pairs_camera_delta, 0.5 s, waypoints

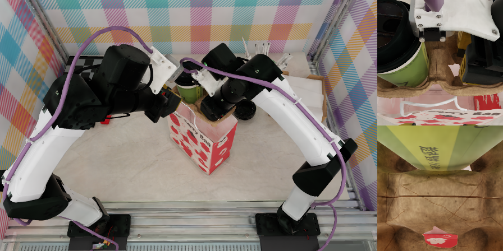R 67 -47 775, -27 23 94, 72 -60 35, 25. L -41 -72 638, 57 -14 81, 69 62 -38, 25. Camera 949, -1 -51 -86

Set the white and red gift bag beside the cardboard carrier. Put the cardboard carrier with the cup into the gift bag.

R: position x=+10 y=+45 z=+57 rotation rx=-8.5 ry=+7.4 rz=-3.8 grip=+15 | L: rotation rx=+0.3 ry=+0.3 rz=-0.3 grip=+1
